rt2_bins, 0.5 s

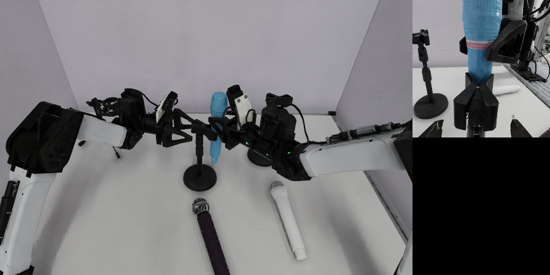R 394 -25 257, 72 69 -5, -69 72 1, 38. L 410 47 198, -24 -97 -1, -97 24 7, 69. Camera -182 8 680, 76 0 -65, 0 -100 1

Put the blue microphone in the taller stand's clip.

0 128 128 128 128 128 128 255 128 127 128 128 128 128 70
